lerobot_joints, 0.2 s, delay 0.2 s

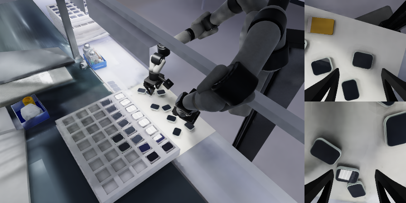R joints -35 32 -56 -96 -52 -22 -77, 417 -42 38, 2 0 -100, 32 95 1, 61. L joints -69 65 -110 -114 7 -1 -32, 200 124 74, -18 -46 -87, -93 36 0, 62. Camera 170 806 846, 20 -67 -71, -96 -29 0
{"right_j1.pos": -34.9, "right_j2.pos": 31.9, "right_j3.pos": -55.5, "right_j4.pos": -95.7, "right_j5.pos": -51.7, "right_j6.pos": -22.0, "right_j7.pos": -77.0, "right_grip.pos": 68, "left_j1.pos": -69.1, "left_j2.pos": 64.5, "left_j3.pos": -110.3, "left_j4.pos": -114.3, "left_j5.pos": 7.1, "left_j6.pos": -0.9, "left_j7.pos": -31.9, "left_grip.pos": 69}

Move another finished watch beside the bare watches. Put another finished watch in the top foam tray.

{"right_j1.pos": -34.3, "right_j2.pos": 31.5, "right_j3.pos": -53.1, "right_j4.pos": -92.7, "right_j5.pos": -50.5, "right_j6.pos": -18.3, "right_j7.pos": -77.7, "right_grip.pos": 70, "left_j1.pos": -65.0, "left_j2.pos": 59.2, "left_j3.pos": -110.2, "left_j4.pos": -110.0, "left_j5.pos": 2.3, "left_j6.pos": -3.0, "left_j7.pos": -31.4, "left_grip.pos": 69}
